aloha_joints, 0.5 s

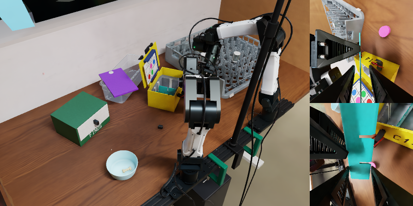R joints 13 102 77 -74 -40 -48, 263 -87 144, -25 60 -76, 76 -37 -54, 45. L joints -42 77 44 -7 13 107, 264 -33 161, 42 -66 -62, -20 60 -78, 30. Camera -356 698 881, 58 -48 -66, -63 -77 0
[-0.736, 1.342, 0.774, -0.127, 0.228, 1.869, 0.31, 0.227, 1.782, 1.349, -1.289, -0.693, -0.842, 0.46]

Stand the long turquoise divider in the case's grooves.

[-0.751, 1.362, 0.790, -0.101, 0.195, 1.859, 0.31, 0.227, 1.783, 1.349, -1.289, -0.693, -0.842, 0.35]
